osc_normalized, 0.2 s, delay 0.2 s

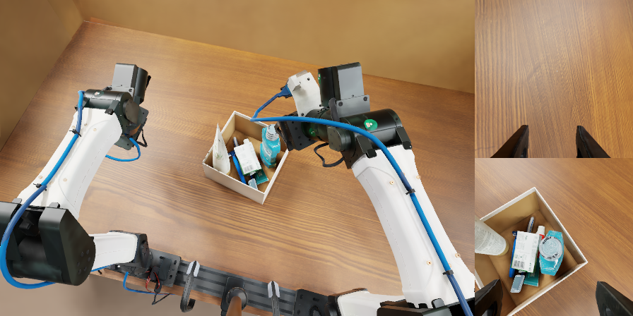R 338 -41 272, 45 42 -79, 68 -73 0, 64. L 281 352 170, 23 43 -87, 97 -13 20, 34. Camera -19 -14 832, 40 11 -91, 25 -97 0

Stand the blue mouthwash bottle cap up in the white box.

[0.001, 0.001, 0.003, 0.000, 0.000, 0.000, -0.35, 0.000, 0.000, 0.000, 0.000, 0.000, 0.000, 0.28]
